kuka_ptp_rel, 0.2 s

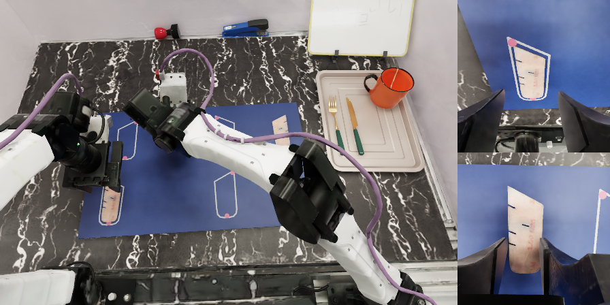R joints 56 141 124 -39 31 42, 385 144 58, 70 11 -70, 9 -99 -6, 38. L joints -1 82 54 -52 0 -4, 231 296 64, 16 0 -99, 3 -100 1, 60. Camera 2 -1 702, 44 2 -90, 2 -100 -1

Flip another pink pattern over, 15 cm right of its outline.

R: PTP_REL {A1 0.02, A2 0.11, A3 -1.06, A4 1.34, A5 -0.03, A6 -0.39}
R: GRIP(33.3)
L: PTP_REL {A1 -0.09, A2 0.03, A3 0.03, A4 0.01, A5 -0.17, A6 0.12}
